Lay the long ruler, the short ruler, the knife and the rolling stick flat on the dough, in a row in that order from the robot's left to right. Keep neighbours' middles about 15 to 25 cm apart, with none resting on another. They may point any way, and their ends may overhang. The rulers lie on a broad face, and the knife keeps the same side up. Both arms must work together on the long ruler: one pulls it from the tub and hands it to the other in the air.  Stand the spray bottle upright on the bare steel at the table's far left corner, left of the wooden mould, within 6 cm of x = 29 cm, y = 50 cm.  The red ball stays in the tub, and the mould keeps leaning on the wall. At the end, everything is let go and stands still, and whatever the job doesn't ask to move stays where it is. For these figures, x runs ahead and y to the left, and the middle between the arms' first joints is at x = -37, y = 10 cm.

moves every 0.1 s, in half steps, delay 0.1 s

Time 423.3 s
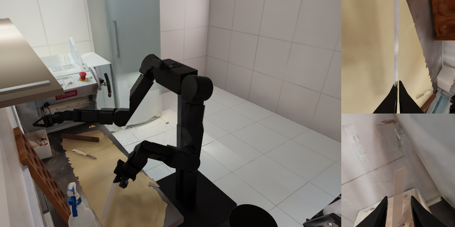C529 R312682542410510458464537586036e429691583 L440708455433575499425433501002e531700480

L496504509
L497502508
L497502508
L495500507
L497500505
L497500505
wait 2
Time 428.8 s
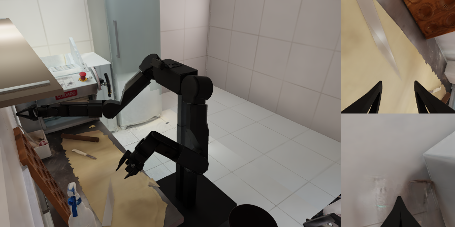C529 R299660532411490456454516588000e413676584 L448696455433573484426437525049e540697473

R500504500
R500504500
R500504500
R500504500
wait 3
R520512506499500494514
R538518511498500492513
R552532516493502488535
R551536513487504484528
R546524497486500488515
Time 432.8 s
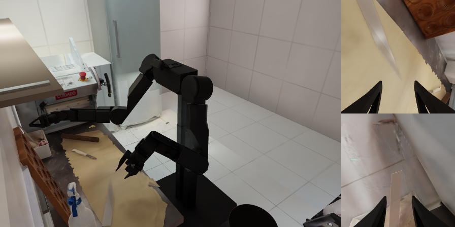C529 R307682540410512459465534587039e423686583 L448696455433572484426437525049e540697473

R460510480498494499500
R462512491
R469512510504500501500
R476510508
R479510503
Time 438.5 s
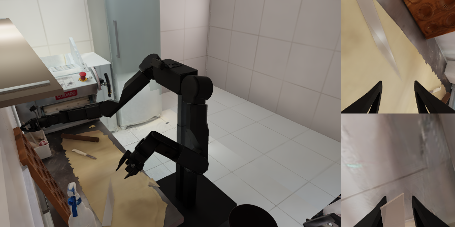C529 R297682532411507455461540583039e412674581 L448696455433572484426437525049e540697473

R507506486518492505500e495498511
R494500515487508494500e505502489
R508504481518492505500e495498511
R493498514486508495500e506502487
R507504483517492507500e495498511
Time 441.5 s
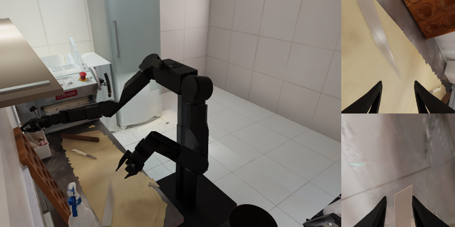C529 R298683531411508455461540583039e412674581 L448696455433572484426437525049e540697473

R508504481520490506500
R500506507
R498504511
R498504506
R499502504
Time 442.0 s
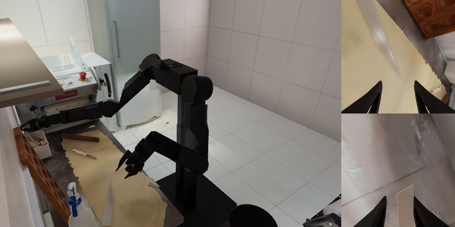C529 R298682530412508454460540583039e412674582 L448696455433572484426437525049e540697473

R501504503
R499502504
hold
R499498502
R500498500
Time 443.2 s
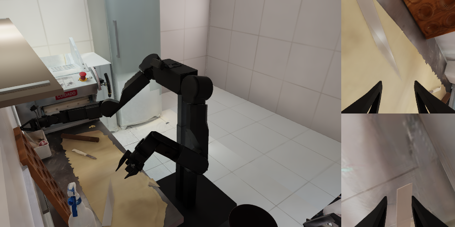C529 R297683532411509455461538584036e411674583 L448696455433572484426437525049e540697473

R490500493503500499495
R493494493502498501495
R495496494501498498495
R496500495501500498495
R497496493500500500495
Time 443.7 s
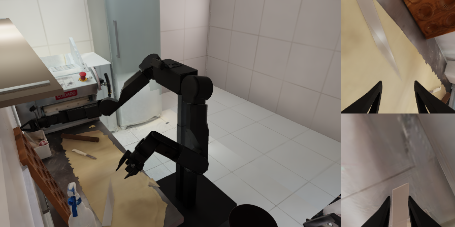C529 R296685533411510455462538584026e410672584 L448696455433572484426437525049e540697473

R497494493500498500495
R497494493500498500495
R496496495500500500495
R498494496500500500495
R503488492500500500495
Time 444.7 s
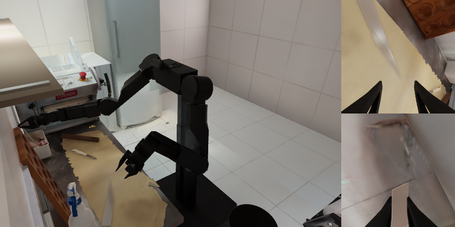C529 R295680534411509456461535585022e409672584 L448696455433572484426437525049e540697473

R503454485507496514500
R503444485508496520500
R505430486506496526500
R505424489505496528500
R505414489504496529500
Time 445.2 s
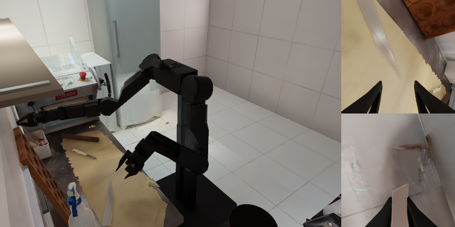C529 R295673532411502455456524587021e409672584 L448696455433572484426437525049e540697473

R506410492501498530500
R503426495500498522500
R499448497498498513500
R499474497
R498482499
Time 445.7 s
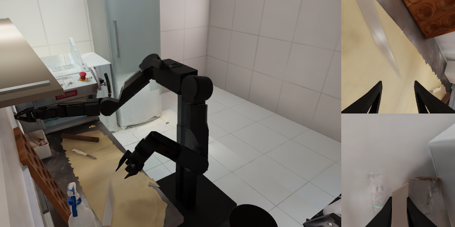C529 R296663531412491453452516586021e409672584 L448696455433572484426437525049e540697473

R498482499
R498484499
R498484499
R498484499
R498484499
R498486499
R498486499
R498486499
R500486500
R498486499
R498486499
R498486499
R507472497499500502508
R513458495
R536442486499500502500
R555460479503498495500
R576482474508496496500
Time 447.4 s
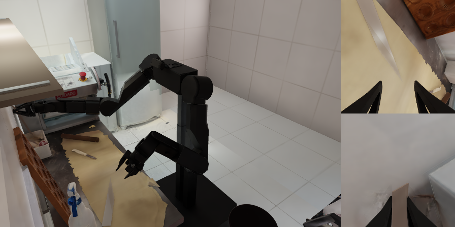C529 R298653531412493452452513587021e410673584 L448696455433572484426437525049e540697473

R582522471511494491500
R587548472515492486500
R589550466516492484500
R586536467515492489500
R586532467515490489500
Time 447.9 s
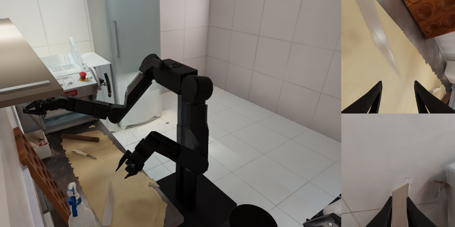C529 R315653526414506449449507586021e420683580 L448696455433572484426437525049e540697473

R558532479508494491500
R557534481508496491500
R570544475515494486500
R589546466516490484500
R562540472510494490500
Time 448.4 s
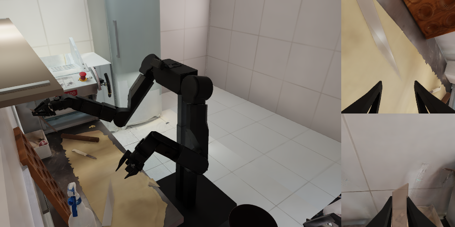C529 R329656522418519447446501584021e427688579 L448696455433572484426437525049e540697473

R556534475510494490500e527522506
R566544475515494486500e528522509
R580550468517490485500
R553544483511494488500
R552540473508494488500
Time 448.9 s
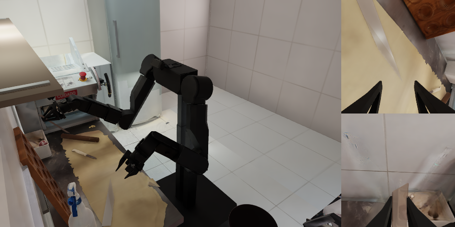C529 R342660517422532446441495581021e432691579 L448696455433572484426437525049e540697473

R565550465513494485500
R580558453515490481500e530518499
R558548465509492487500e518514510
R547546469511492491500
R551558472516496484500
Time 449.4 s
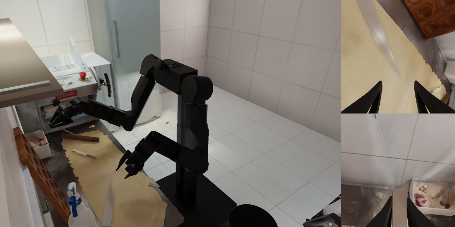C529 R354666509428543446437491577021e435693577 L448696455433572484426437525049e540697473

R564566459517492482500
R551552467509494487500e514510505
R552554463510494485500e509506504
R554564460517492485500
R554572460518492484500
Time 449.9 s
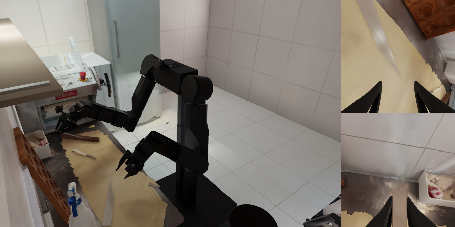C529 R363672501433553448433488574021e435693576 L448696455433572484426437525049e540697473

R539564471513496485500
R546564464512494482500e508504496
R558570457516494480500e505500493
R564576449521490483500
R540554469513494487500
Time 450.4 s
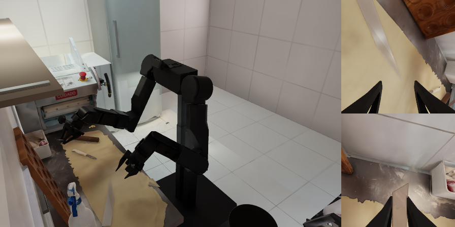C529 R372681494440565453430485569021e435692574 L448696455433572484426437525049e540697473

R541550468512494486500
R554554457514494483500e504494481
R566564443518492481500e502490472
R549550461513492487500
R545550466512494486500
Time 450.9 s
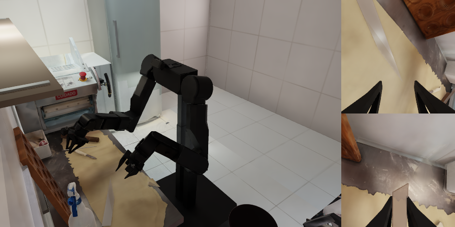C529 R380689486447574460426482565021e434690570 L448696455433572484426437525049e540697473

R554558460514494483500
R569566445519492479500e506486463
R554548460513494485500e496486478
R545546466513492487500
R550556466516494484500
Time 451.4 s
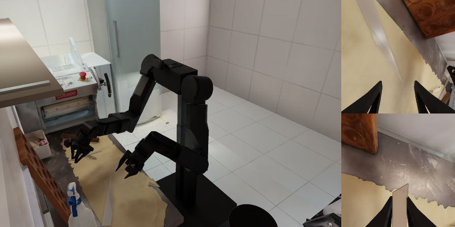C529 R388697478454582465422481559021e434686564 L448696455433572484426437525049e540697473

R564566456520494482500
R574564449518492481500e509478455
R567562451517492482500e501474460
R541560475517494490500
R533560486511498491500
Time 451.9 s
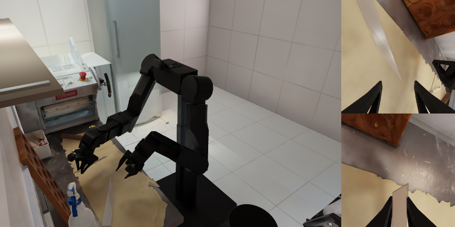C529 R397706468464589474417482554021e433681556 L448696455433572484426437525049e540697473

R532560493507498490500
R529560496504498491500e501500498
R529546500503500492500e493496503
R517530507507498497500
R502520511505502496514
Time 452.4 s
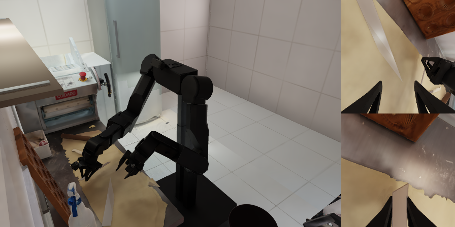C529 R403713465467591474416484551021e433679554 L448696455433572484426437525049e540697473

R501520513503502495512
R508524510503502495507
R508524510503502495500e486492507
R511502512501502498500e479494513
R502474516501498513500
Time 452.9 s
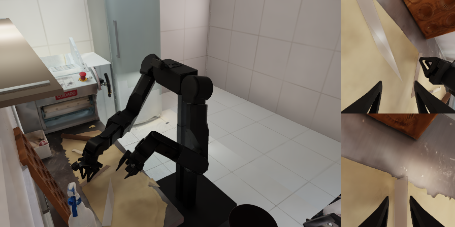C529 R403715466468592475416485552032e431679555 L448696455433572484426437525049e540697473

R507442505488500514505
R517434500484498513505
R515428503480496518521e478498526
R508430513480496523519e470496533
R503436514483496522510
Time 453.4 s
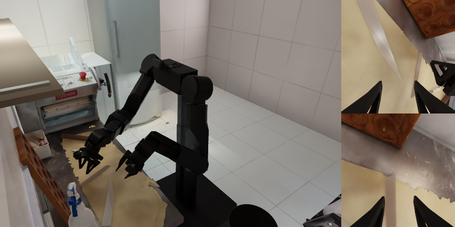C529 R402702469455584469420477555049e427678559 L448696455433572484426437525049e540697473

R505440506483498518500
R517466497491496506500
R517488497496496499500
R509500497
R508500498
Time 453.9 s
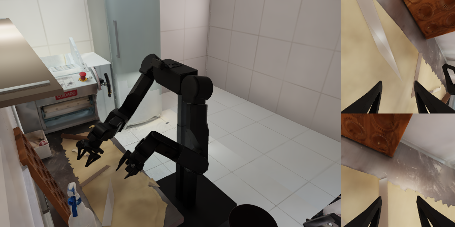C529 R401693471446576463422472556054e424678563 L448696455433572484426437525049e540697473

R510500500
R510500500
R508500498
R506502499
hold
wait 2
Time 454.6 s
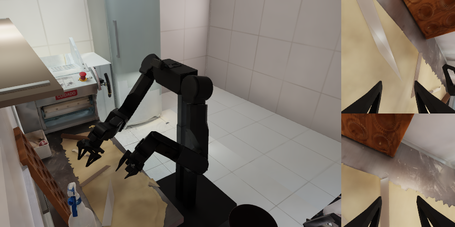C529 R402693470447576462422473556054e424678563 L448696455433572484426437525049e540697473

hold
hold
hold
hold
hold
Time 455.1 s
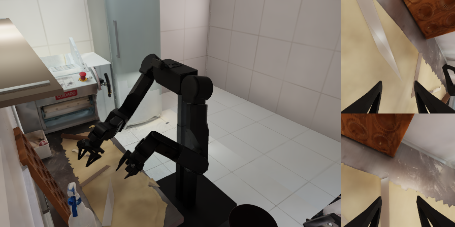C529 R402693470447576462422473556054e424678563 L448696455433572484426437525049e540697473

hold
hold
hold
hold
hold
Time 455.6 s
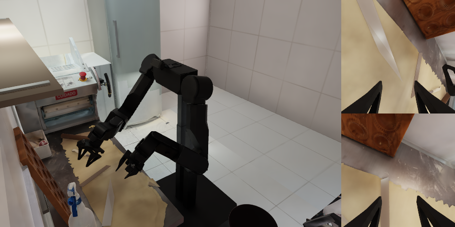C529 R402693470447576462422473556054e424678563 L448696455433572484426437525049e540697473

done
